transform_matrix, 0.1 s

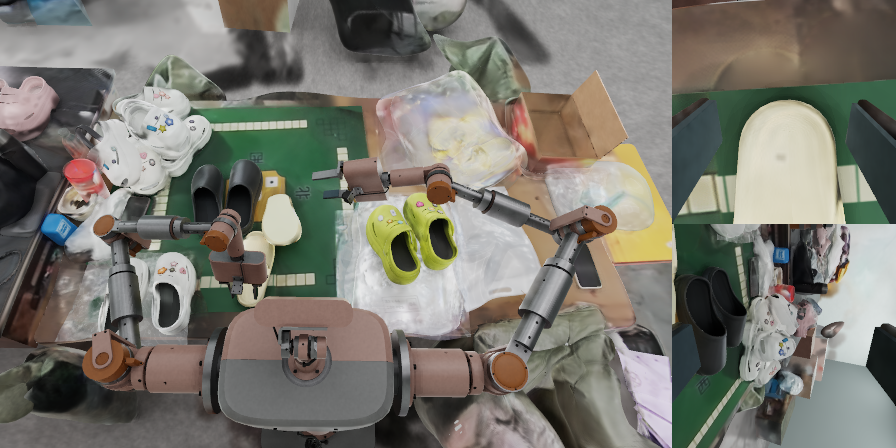R 448 -15 1062, 8 95 -31, 0 31 95, 78. L 249 208 798, -31 1 -95, 6 100 -1, 58. Camera -141 -40 1900, 49 -1 -87, 1 -100 2
right matrix: -0.997 -0.004 0.081 0.448 0.075 0.312 0.947 -0.015 -0.029 0.950 -0.311 1.062; gripper: 0.078
left matrix: -0.950 0.056 -0.307 0.249 0.056 0.998 0.011 0.208 0.307 -0.007 -0.952 0.798; gripper: 0.058

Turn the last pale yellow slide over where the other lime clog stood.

right matrix: -0.997 -0.004 0.081 0.448 0.076 0.311 0.947 -0.015 -0.029 0.950 -0.310 1.062
left matrix: -0.958 0.048 -0.284 0.247 0.047 0.999 0.009 0.209 0.284 -0.005 -0.959 0.789; gripper: 0.069
